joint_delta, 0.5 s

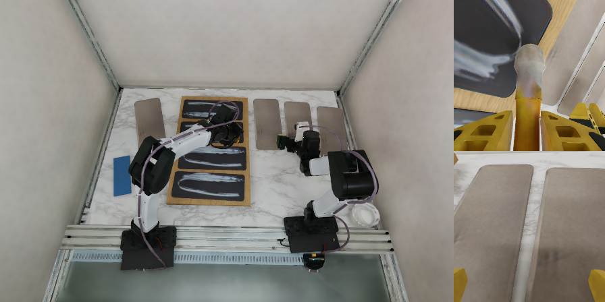R joints 0 89 21 39 -5 2, 375 -301 63, 87 6 -48, 3 -100 -7, 93. L joints -41 114 83 -20 7 -76, 372 -62 103, 38 -52 -77, 38 -67 64, 20. Camera -195 44 979, 49 -5 -87, -8 -100 1

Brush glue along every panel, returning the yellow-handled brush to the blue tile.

L497504499524510503480
